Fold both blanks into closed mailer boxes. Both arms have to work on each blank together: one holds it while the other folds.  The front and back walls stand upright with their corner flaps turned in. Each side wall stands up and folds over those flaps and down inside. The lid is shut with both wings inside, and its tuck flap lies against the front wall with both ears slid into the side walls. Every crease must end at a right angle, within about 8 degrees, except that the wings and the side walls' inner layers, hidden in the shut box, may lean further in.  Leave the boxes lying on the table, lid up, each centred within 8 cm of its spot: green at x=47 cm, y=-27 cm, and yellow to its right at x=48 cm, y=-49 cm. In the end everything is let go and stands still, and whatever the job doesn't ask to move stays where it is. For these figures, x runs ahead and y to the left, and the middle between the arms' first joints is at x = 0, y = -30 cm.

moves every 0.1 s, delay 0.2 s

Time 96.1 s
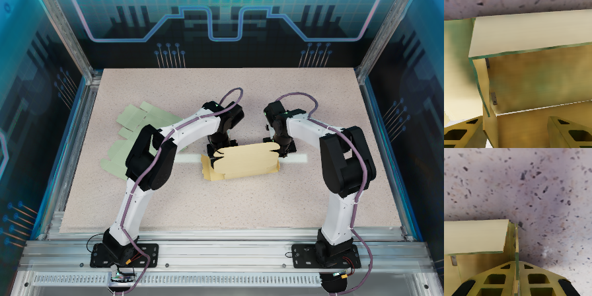C561 R548737375498599510599501512000 L506733361522595479597481514046

L488492510504498498500
L487486511505498498500
L488481511506498499500
L490473515509498498500
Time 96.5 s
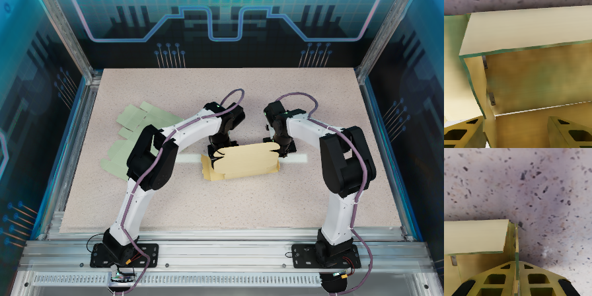C561 R548737375498599510599501512000 L506733361521595478597482515046

L490467516511498498500
L492467516511498497500
L494470516510498496500
L494475515509498497500
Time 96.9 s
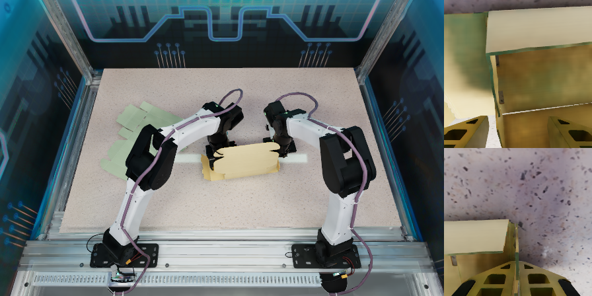C561 R548737375498599510599501512000 L504732361520596479597483515046

L494479515508498497500
L495479515508498497500
L495479515508498497500
L496480513507498497500
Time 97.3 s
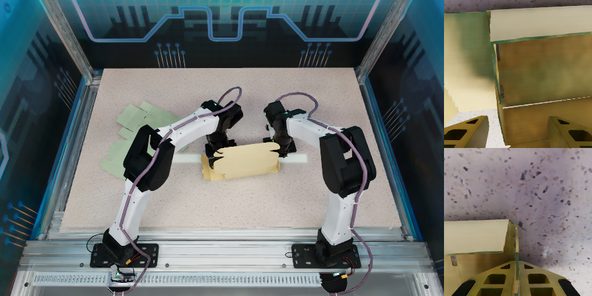C561 R548737375498599510599501512000 L504730361520596480597482515046

L499485509506499497500
L501493505503500498500
L502500503
L502503502
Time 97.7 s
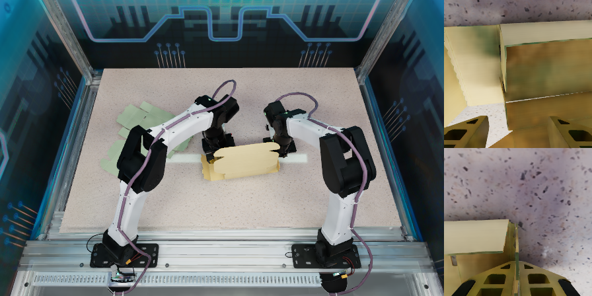C561 R548737375498599510599501512000 L502725364523596486596479516046

L502504502
L502503502
L502503502
L502503501
L502503501
L501503501
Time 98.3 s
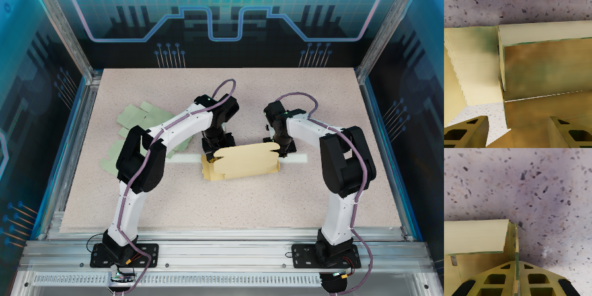C561 R548737375498599510599501512000 L503724364524596486596479516046

L501503500
L500503500
L500503500
L494505514510498507500
L489507528520496513500
L490513525518497511500
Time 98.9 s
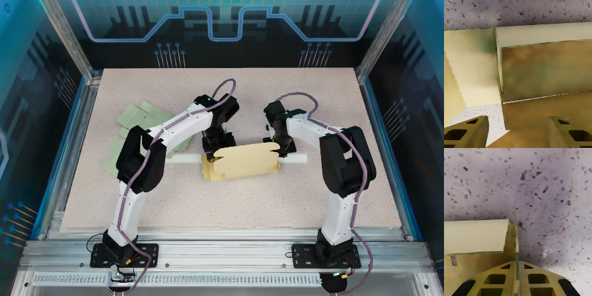C561 R548737375498599510599501512000 L503724365524596488596478516046

L493519515511497506500
L495524503504498504500
L496525499501498503500
L497518501
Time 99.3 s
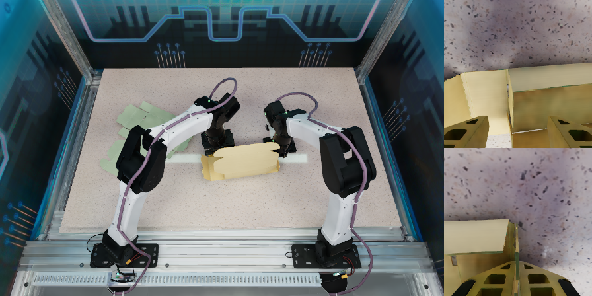C561 R548737375498599510599501512000 L500728372516599502598484514046

L496515503
L495513504498499502500
L496513504497499503500
L496512503498499503500
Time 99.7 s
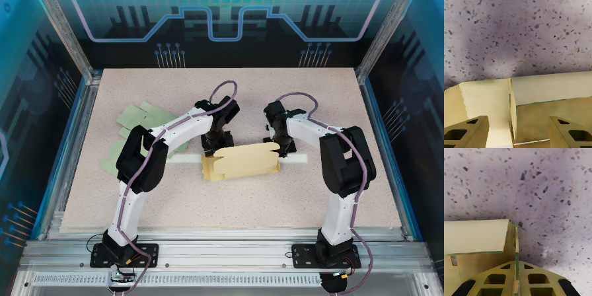C561 R548737375498599510599501512000 L500730373516599504598483514046

L498508503
L498503496
L499501491499499501500
L502487491499500498500
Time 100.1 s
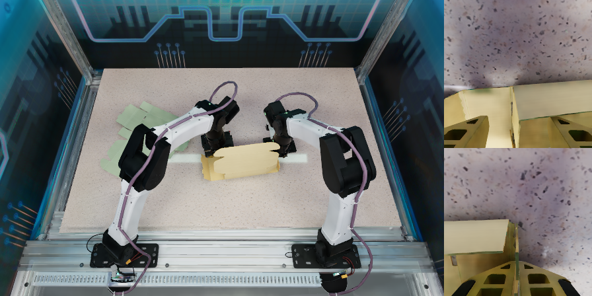C561 R548737375498599510599501512000 L500732374515599503598484515046

L505474491500501494500
L488467488503501482508
L473462485506502469508
L458469483506501467500
L459478493507500469500
L484487500506502478500
L502493498504504486500
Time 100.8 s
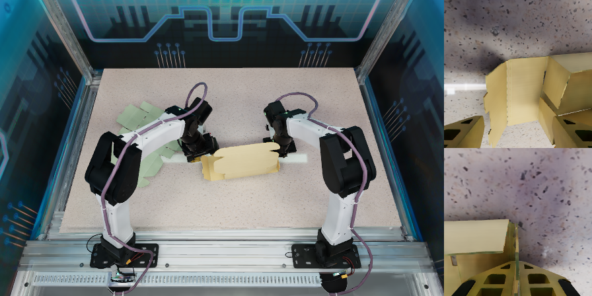C561 R548737375498599510599501512000 L483725369537593507591463519053

L519501500504505490500
L524510499503504491500
L525521496501504493500
L525529494499503494500
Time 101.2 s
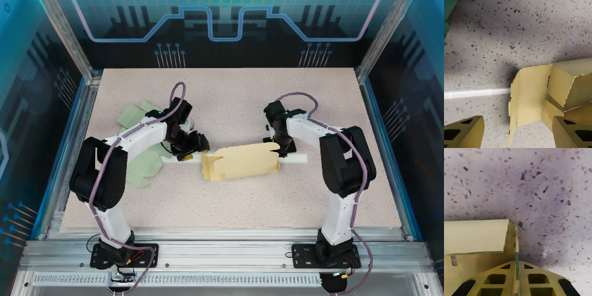C561 R548737375498599510599501512000 L482725371544589510588455517053

L526527494497501495500
L528520493496500496500
L523510494497500496500
L517505495498500496500
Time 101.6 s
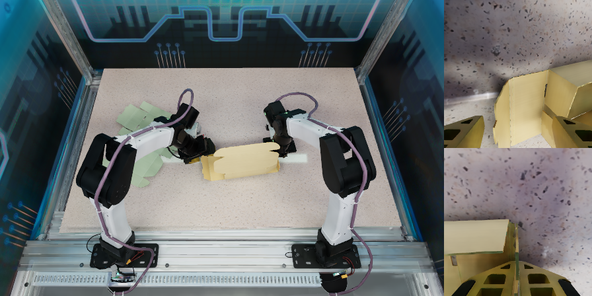C561 R548737375498599510599501512000 L488732370546588510587453513053

L507504498499500496482
L501506498499500496482
L496509496498500497473
L494512493497500497482
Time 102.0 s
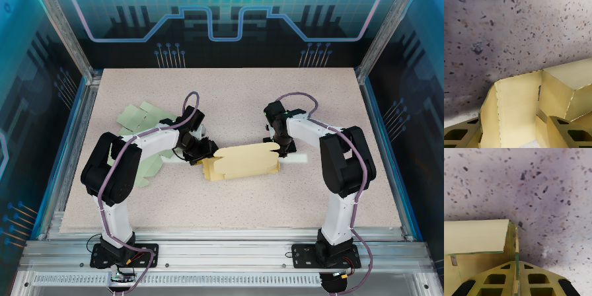C561 R548737375498599510599501512000 L491733370547587510587452513036

L491513492497500497473
L491512491497501497481
L497508492498502496495
L501505492498502497500
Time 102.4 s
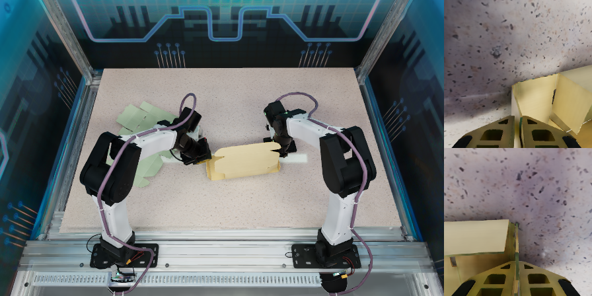C561 R549737375499599511599500512000 L487735370546588510587452514003

L501505492498501497500
L501505492498501497500
L501505492498501497499
L501505492498501497499
L501505492498500498499
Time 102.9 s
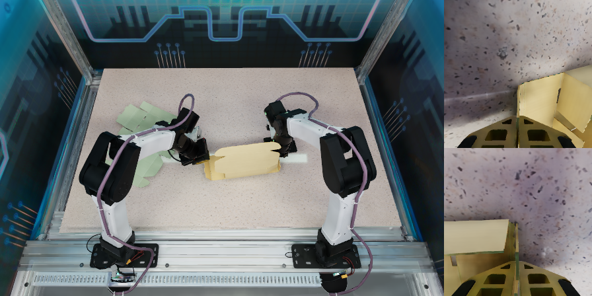C561 R549737375499599511599500512000 L487736370548587510586451513001

L502504492
L502504492
L501504492
L501504493
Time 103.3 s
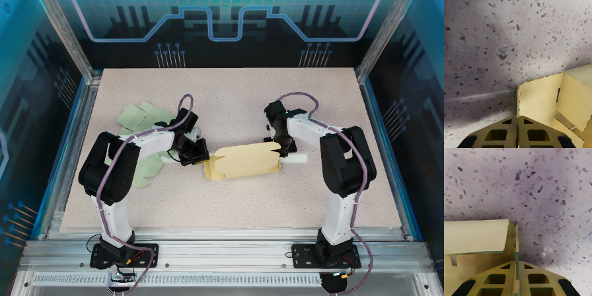C561 R549737375499599511599500512000 L487736370549587510586450513001

L500504493
L500504493
L500504493
L500504493
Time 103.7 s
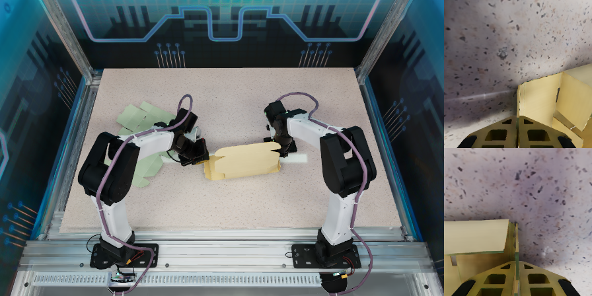C561 R549737375499599511599500512000 L487736370550586510585449513001

L500504493
L500504493
L500504493
L500504493497500501500
L500504494497500501500
L498502493495500505500
L497499493494499510500
L498493494494499516500
L499488494493499520500
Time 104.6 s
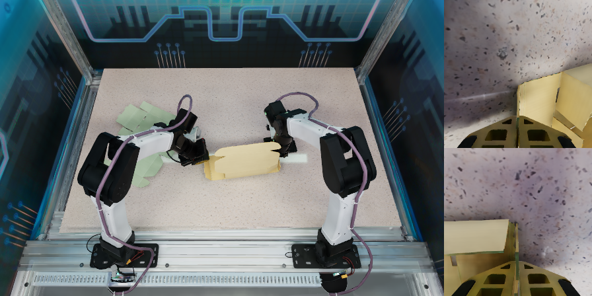C561 R549737375498599510599500512000 L487736370549587511586450513001

L503484495492499522500
L506481496492499522500
L510482496492498522500
L512483495492498521500
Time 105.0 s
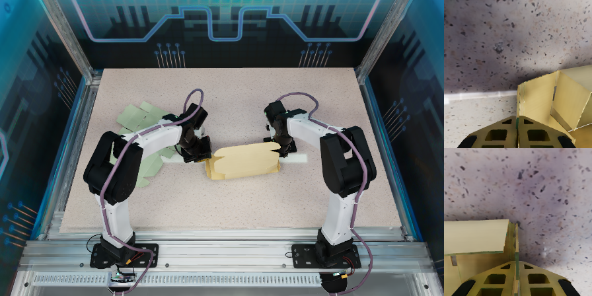C561 R549737375498599510599501512000 L488732370533594508593466514001

L513487496493498521500
L512492496493498521500
L508496496494498520500
L505497496494498519500
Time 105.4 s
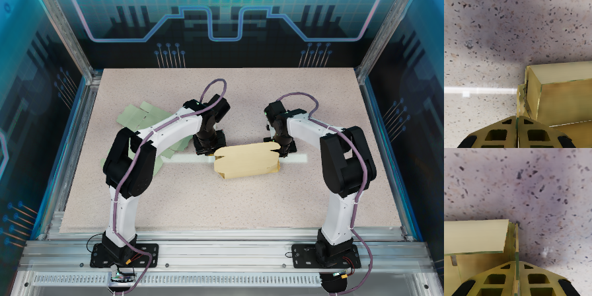C561 R549737375498599510599501511000 L497725372516599505598483514001

L505498497496498513499
L508498498497498507500
L507499498498498502499
L508499499
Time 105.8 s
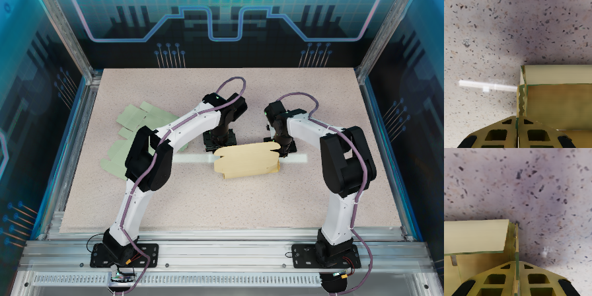C561 R549736375498599510599501511000 L498725372501600502599498514001

L508499499
L507499500
L508498500
L507499500
L507499500
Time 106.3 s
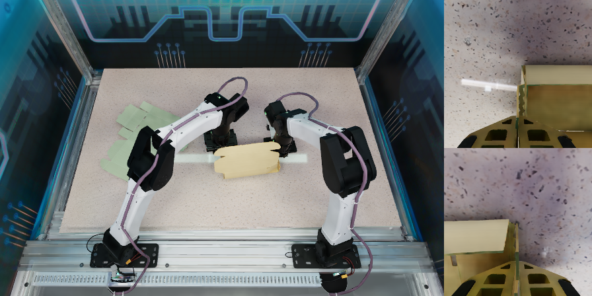C561 R549736375498599510599501512000 L498725372499600502599500514001

L507499500
L506499501
L506499501
L504500501
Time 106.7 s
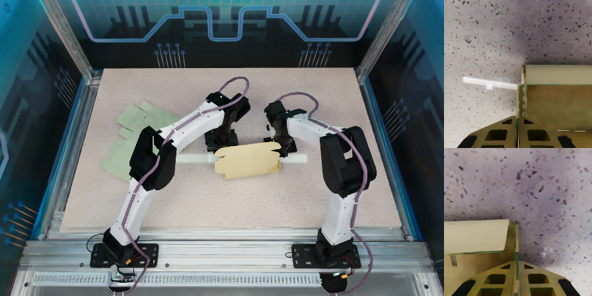C561 R549736375499599511599500513000 L499725372498600501599502515001

L503500500
L503500500
L503500500
L503500500
L503500500
L503500500
L502500500
L502500500
L502500500
L502500500
L502500500
L502500501500500499540
L502500501500500499540
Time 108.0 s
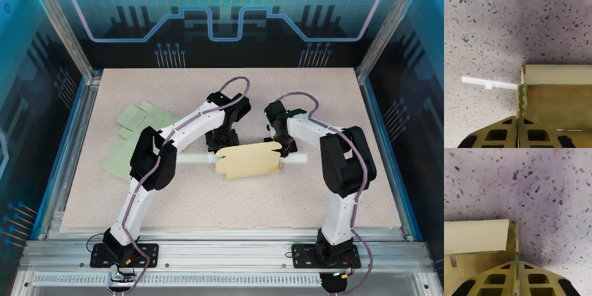C561 R550736375500599511599499513000 L499725372499600501599501516001

L496500501501501502526
L487500500501501507500
R502500501 L485500500501501508500
R502500501 L485500500500501507500
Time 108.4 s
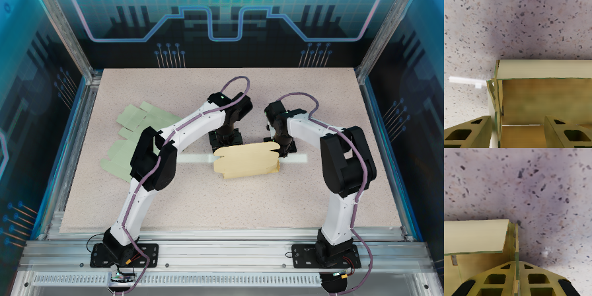C561 R548736374497599510599502511000 L504725372507600501598493516041

R502500501 L485500500500501507500
R502500501 L487500500500501506500
R502500501 L491500501501501505500
R502500501 L495500501
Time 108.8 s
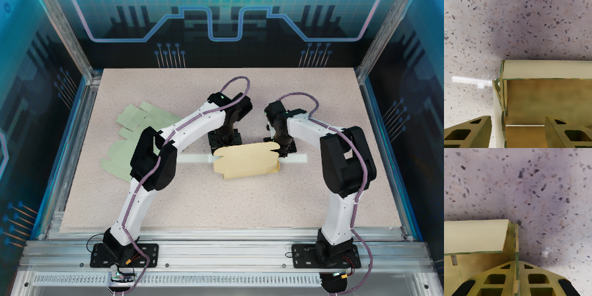C561 R548736374497599510599502511000 L502725371503600501599497516041

R502500501 L499507502
R502500501 L501515503501500499500
R502500501 L501522502
L501529501500500499500
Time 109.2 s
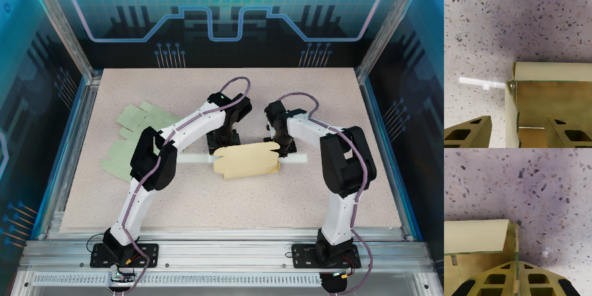C561 R548736374497599510599502511000 L501725372500600501599500516041

L501523504
L503515509501501498500
L502510512
L501508514
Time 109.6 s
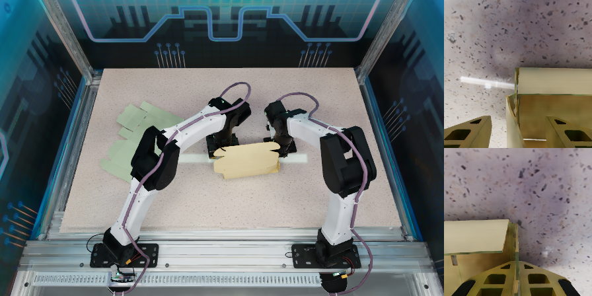C561 R548736374497599510599502512000 L500731371499600500599501515041

L502504514
L503501512502499497500
L503500508502499497500
L504500506
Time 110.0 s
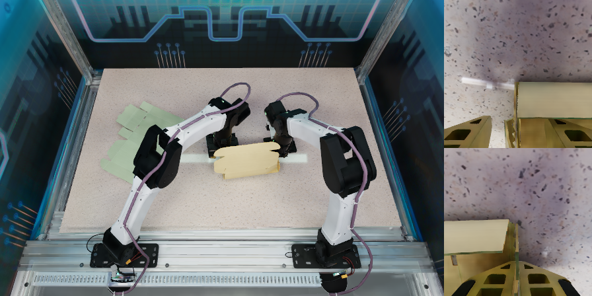C561 R549736374497599510599501512000 L500733373499600500599501515041

L503501505
L503501505
L503501505
L503501504
L503501503
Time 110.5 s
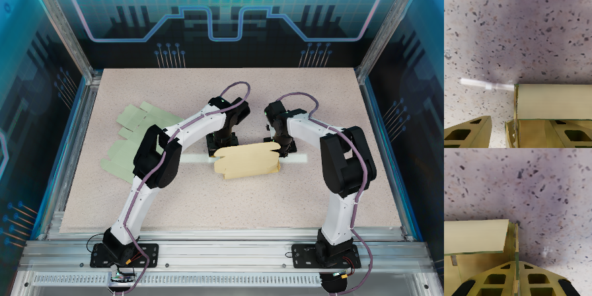C561 R549736374498599510599501512000 L500733374499600500599501515041

L502501501
hold
hold
hold
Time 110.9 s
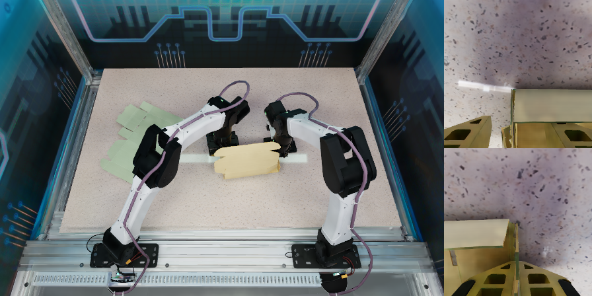C561 R549736374498599510599501512000 L500733375500600502599499515041

L500501498
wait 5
L500501500
L499501501
hold
L500500501
L503498495
L506495489500500499500
